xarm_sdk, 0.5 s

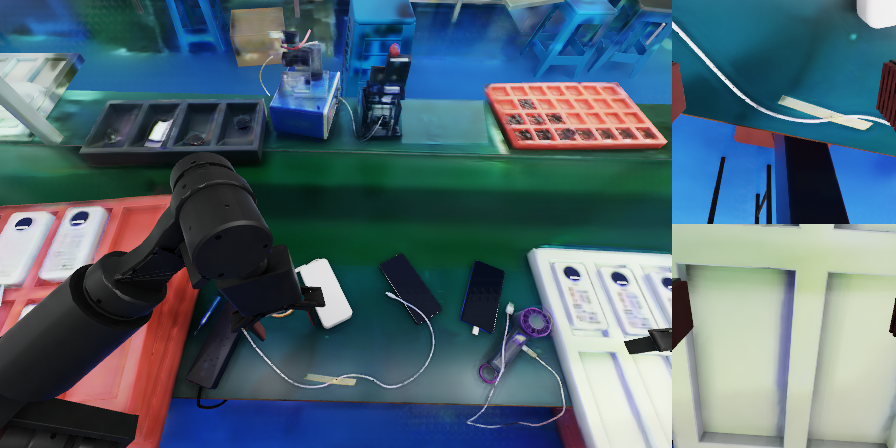R 441 -432 107, -1 1 -100, -1 -100 -1, 86. L 479 241 111, -18 -10 -98, 27 -96 5, 86. Camera 373 161 681, 50 -2 -87, -1 -100 1
right.set_servo_cartesian([440.8, -431.9, 106.6, -179.3, 0.6, -0.7])
right.set_gripper_position(850)
left.set_servo_cartesian([478.5, 240.6, 111.4, 176.9, 11.4, 14.8])
left.set_gripper_position(850)

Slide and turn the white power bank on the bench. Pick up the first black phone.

right.set_servo_cartesian([441.1, -431.8, 106.9, -179.3, 0.6, -0.6])
left.set_servo_cartesian([566.2, 179.0, 54.6, 179.9, 2.0, 24.1])
